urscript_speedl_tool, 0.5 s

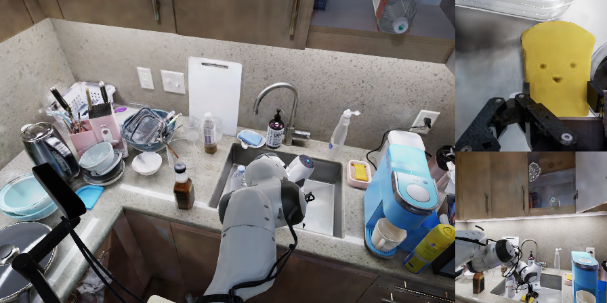R 216 1118 790, -23 97 10, 41 0 91, 62. Camera 977, 0 70 71, 100 0 0

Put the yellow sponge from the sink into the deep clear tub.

speedl(in_tool([-0.005, 0.008, -0.115, 0.00, 0.00, 0.00]), a=5)
rq_move(189)
